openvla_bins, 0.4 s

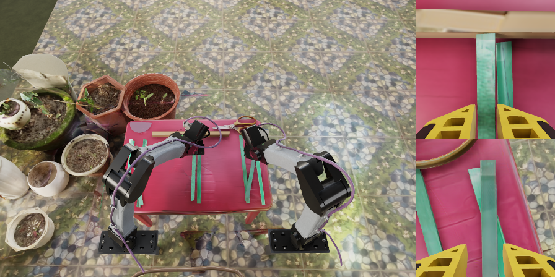R 200 53 1059, 10 1 99, 97 21 -10, 25. L -61 37 1075, 7 4 100, 100 -3 -7, 13. Camera 995, -1 -47 -88

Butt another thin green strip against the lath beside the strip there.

128 128 128 128 128 128 68 128 128 128 128 128 128 0
